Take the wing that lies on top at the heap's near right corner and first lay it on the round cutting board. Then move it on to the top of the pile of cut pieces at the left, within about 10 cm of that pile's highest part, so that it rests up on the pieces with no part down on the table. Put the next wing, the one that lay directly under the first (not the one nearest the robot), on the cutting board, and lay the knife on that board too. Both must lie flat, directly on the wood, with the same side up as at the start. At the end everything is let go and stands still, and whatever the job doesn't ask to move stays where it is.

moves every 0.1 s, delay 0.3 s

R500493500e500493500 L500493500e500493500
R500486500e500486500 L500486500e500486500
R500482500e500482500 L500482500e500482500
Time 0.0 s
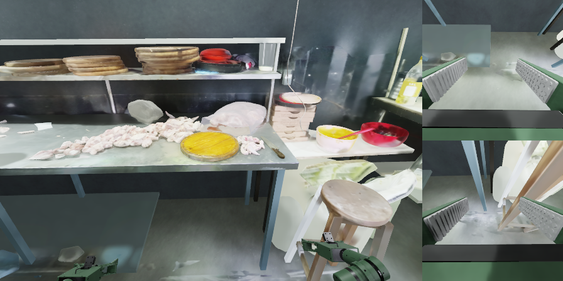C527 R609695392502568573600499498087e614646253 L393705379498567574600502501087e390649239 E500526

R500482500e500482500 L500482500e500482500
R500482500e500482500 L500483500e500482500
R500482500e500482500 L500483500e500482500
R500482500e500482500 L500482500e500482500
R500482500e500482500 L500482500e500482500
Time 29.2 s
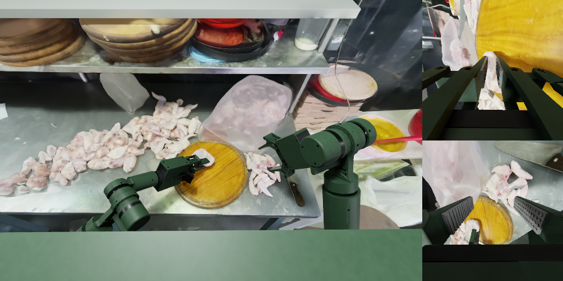C556 R549655335479590537545543421074e570631253 L496670341559561553455579459015e401643239 E500555

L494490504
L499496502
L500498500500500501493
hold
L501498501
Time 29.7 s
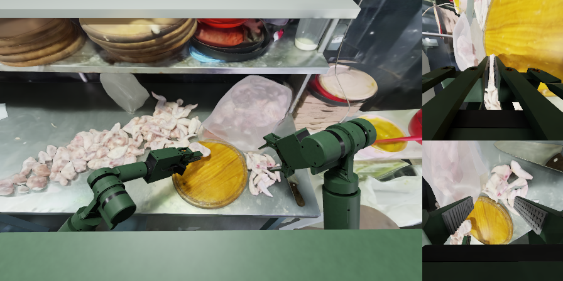C556 R549655335479590537545543421074e570631253 L491662343559561553455579459004e399643243 E500555

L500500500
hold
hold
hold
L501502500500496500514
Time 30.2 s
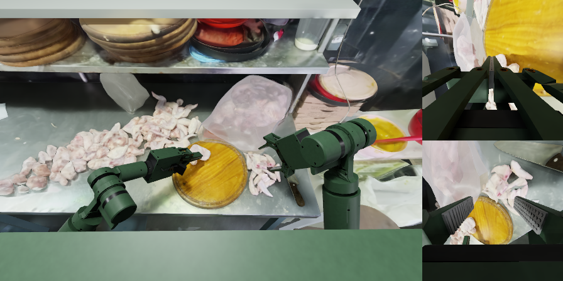C556 R549655335479590537545543421074e570631253 L491661343559561553454579459000e401642242 E500555

L501504500500491500508
L501507497500486499518
L501509497500482499511
L502511495499482500521
L502509495499482500515
L502508496499486500515e536486470
L501505498500491500508e527488478
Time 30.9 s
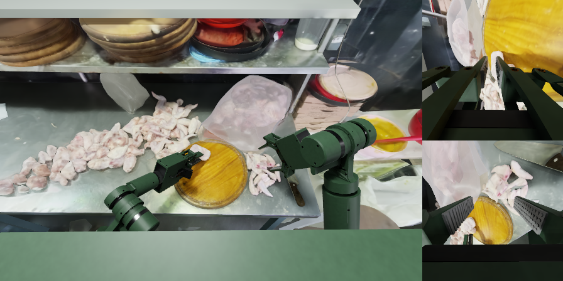C556 R549655335479590537545543421074e570631253 L491665343544561566466579450018e413642229 E500555

L501503498499495499505
L500501498
hold
hold
hold
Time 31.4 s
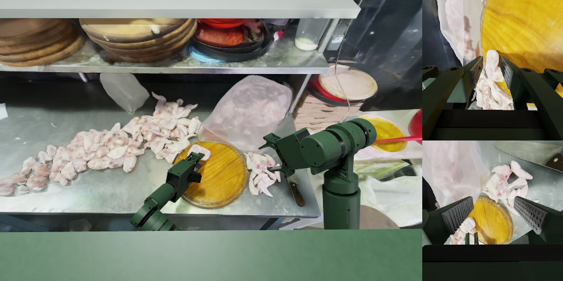C556 R549655335479590537545543421074e570631253 L492667342531561573476579444034e427637218 E500555

L502506507
L505512514500501500500
L505511516
L505510515
L504508512
L503506509
L502503504500500500490
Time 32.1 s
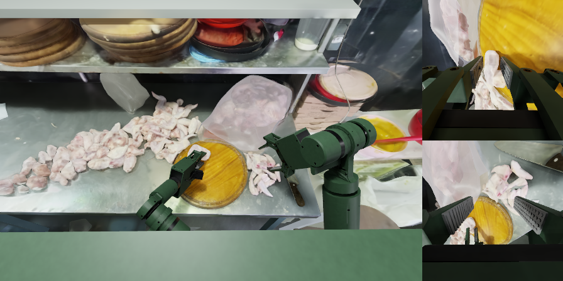C556 R549655335479590537545543421074e570631253 L494672347532562572476579444034e427638222 E500555

L500501501500500500490
L499500500500500500476e494502503
L500500499500500500484e494502503
L500500499501500500479
L500500500500500500483
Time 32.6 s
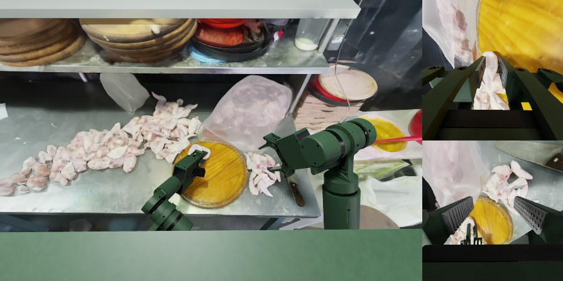C556 R549655335479590537545543421074e570631253 L495675350532562572476579444023e428638225 E500555

L499501500499500500484
L500500500500499500484
L500500500500499500484
hold
hold
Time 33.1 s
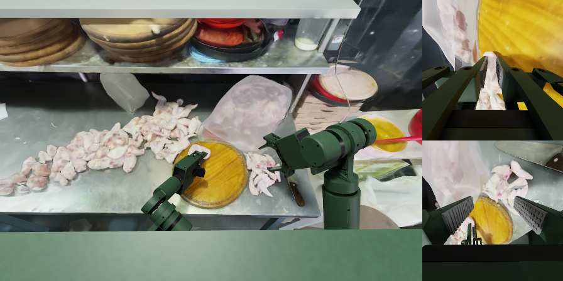C556 R549655335479590537545543421074e570631253 L495675350532561572475579444016e426638225 E500555

hold
hold
L499490500
L499481500
L495476503
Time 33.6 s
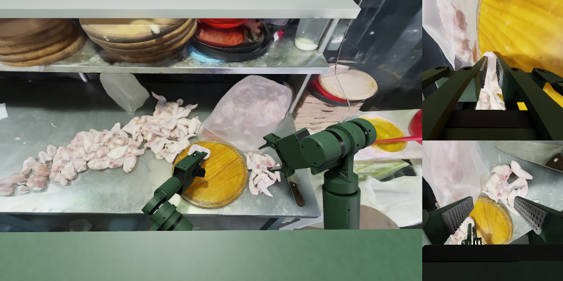C556 R549655335479590537545543421074e570631253 L495675350532561572476579444016e427638225 E500555

L489473505
L488476506
L488480506
L494489504
L499496502e496501504
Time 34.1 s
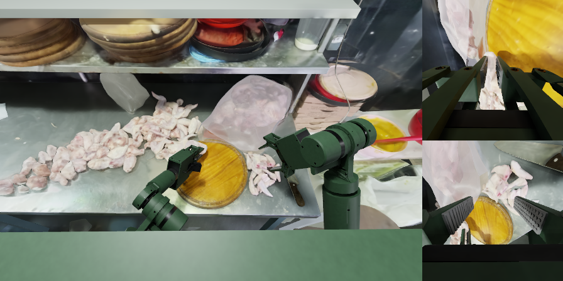C556 R549655335479590537545543421074e570631253 L491665351531562572476579443015e428638227 E500555

Le496501503
hold
hold
hold
L489497501
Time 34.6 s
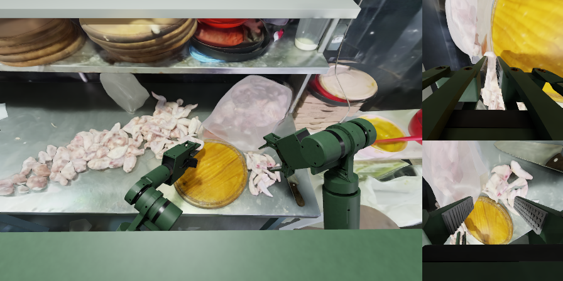C556 R549655335479590537545543421074e570631253 L489662352531562572476579443015e427639229 E500555

L479495502
L466492504
Re513503507 L456489505
R490501502500499501500e514504505 L450487505
R481503504501498501500 L448487506
R470504504502497501500 L448488506
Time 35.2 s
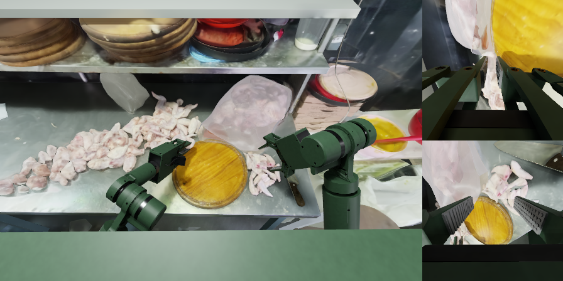C556 R549655335479590537544543421074e570631253 L477659353532562572476579443015e421640230 E500555

R464506504503496502500 L447489506e459503511
R462507503503495502500e506502498 L447491507501501500490e452502511
R462507503502496502500e508502503 L446494507
R463507505502496502500 L446497506500503501490
R462507505502495502500 L446498506500504501490
